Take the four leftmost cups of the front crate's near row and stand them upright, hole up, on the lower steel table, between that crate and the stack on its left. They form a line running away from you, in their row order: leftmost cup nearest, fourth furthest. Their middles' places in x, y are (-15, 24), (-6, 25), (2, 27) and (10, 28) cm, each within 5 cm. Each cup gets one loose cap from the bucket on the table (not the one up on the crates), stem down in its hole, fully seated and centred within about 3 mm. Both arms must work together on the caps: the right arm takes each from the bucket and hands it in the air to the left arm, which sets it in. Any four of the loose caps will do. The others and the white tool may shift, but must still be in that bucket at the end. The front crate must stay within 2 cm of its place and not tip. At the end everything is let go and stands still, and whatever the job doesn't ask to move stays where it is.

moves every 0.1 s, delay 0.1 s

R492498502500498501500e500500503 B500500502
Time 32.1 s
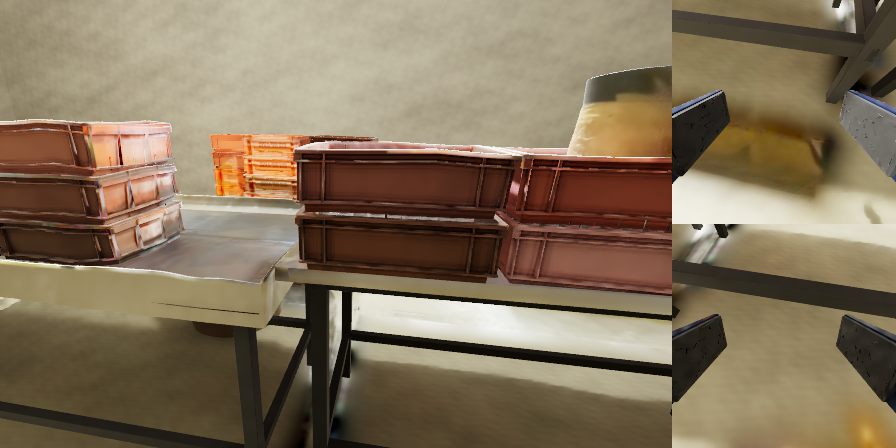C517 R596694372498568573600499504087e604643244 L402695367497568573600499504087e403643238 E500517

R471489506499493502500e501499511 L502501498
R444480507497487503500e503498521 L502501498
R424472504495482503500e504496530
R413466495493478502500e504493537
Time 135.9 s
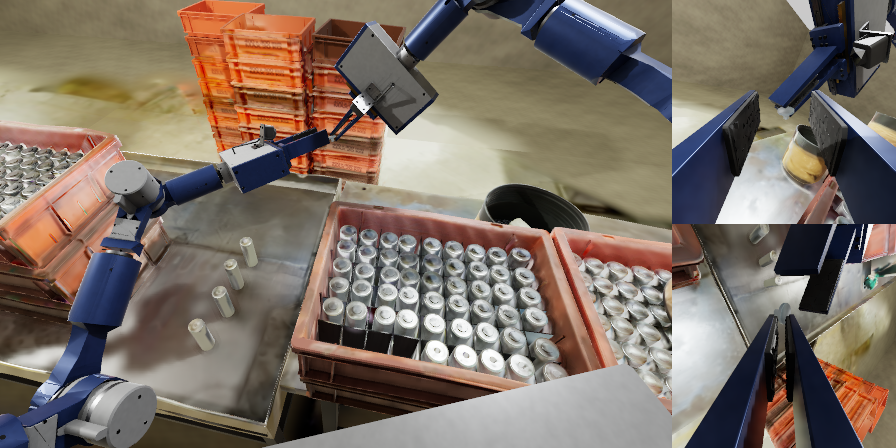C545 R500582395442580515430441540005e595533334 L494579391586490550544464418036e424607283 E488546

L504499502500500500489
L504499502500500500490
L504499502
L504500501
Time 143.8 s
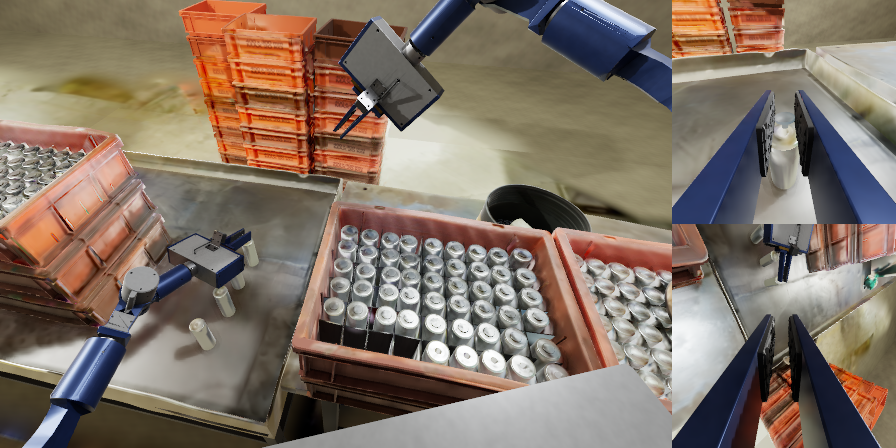C545 R502580395442580516429441540010e596532333 L440660402545530584588500453014e412624265 E488546

hold
L500501500
L499503500
L499505501
L500505501
L500503500
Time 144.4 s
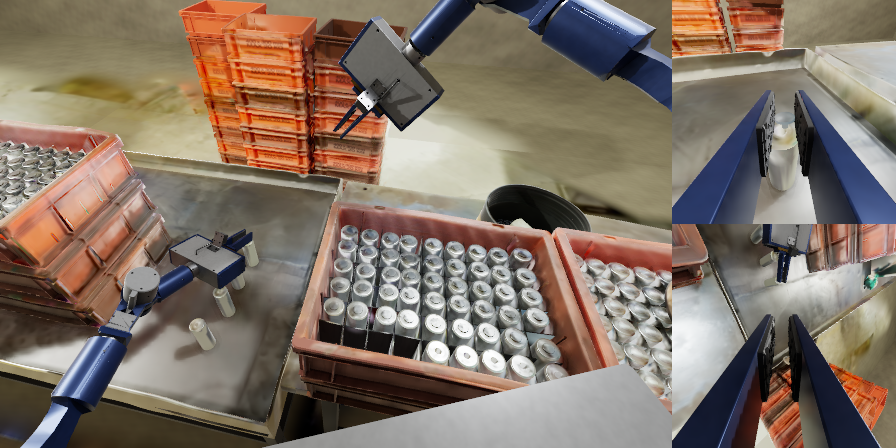C545 R502580395442580516429441540010e596532333 L441662402545529584588500453014e412624266 E488546

L500502500
L500502501
hold
hold
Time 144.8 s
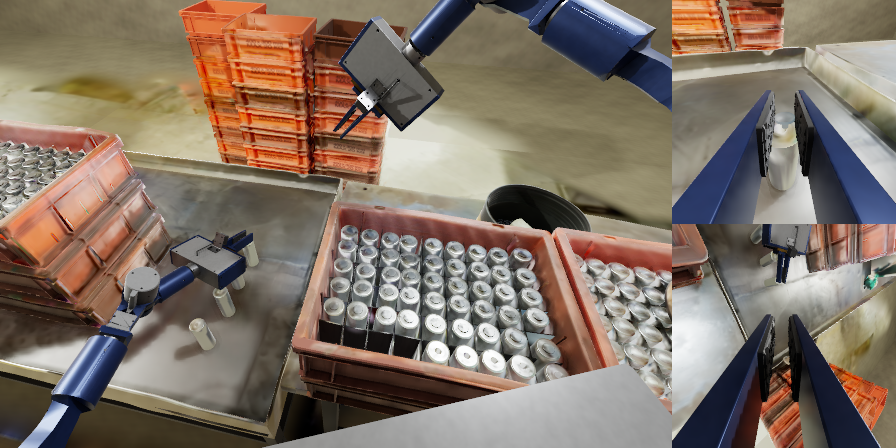C545 R502580395442580516429441540010e596532333 L441662402545529584588500453014e412624266 E488546

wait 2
L500498499
L500496499
L500498499
hold
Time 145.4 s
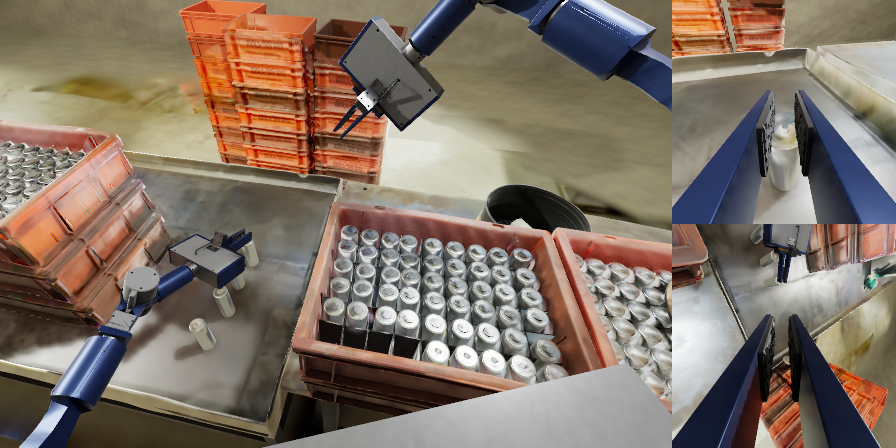C545 R502580395442580516429441540010e596532333 L440661402545529585588500453014e412624266 E488546

hold
hold
L500502500499500500500
L500503499498500501500
L499502499
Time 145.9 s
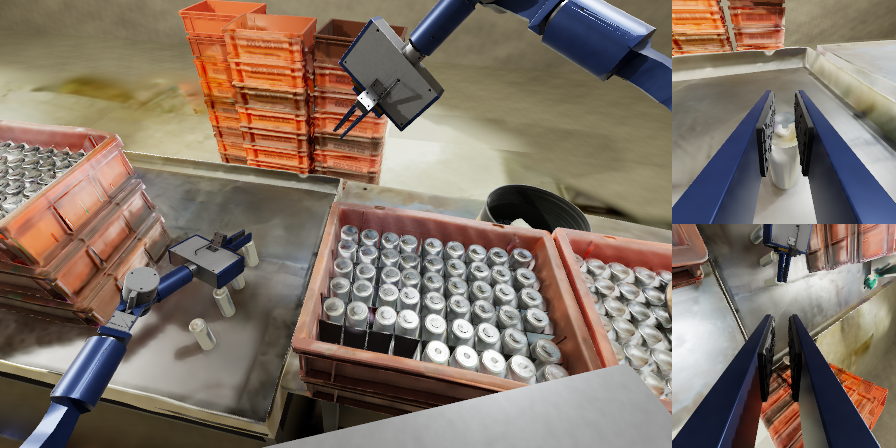C545 R502580395442580516429441540010e596532333 L440662402544530584588500453014e412624266 E488546

L500501501
L500501502501499500500
hold
hold
